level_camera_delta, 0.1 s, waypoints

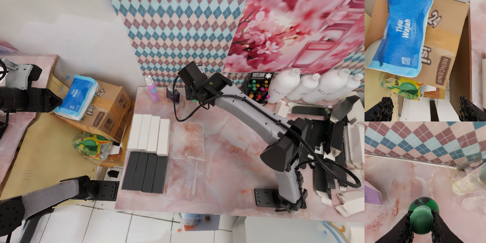R 52 570 384, -3 80 60, 99 -4 11, 18. L -434 412 240, 2 89 46, 100 0 -5, 59. Camera 712, -2 93 37, 100 2 0

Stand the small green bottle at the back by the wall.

R485525519498495502482 L501499499500500500501
